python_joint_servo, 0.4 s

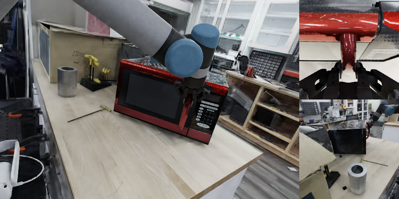R joints -210 -50 75 -129 -63 -61, 794 -182 204, 41 28 -87, 56 -83 0, 24. Camera 255 -587 439, 60 71 -37, 80 -57 19
arm.servo_j([-3.671, -0.872, 1.310, -2.247, -1.108, -1.060])
arm.gripper.move(0.024)

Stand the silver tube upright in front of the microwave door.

arm.servo_j([-3.697, -1.010, 1.384, -2.157, -1.107, -1.131])
arm.gripper.move(0.047)
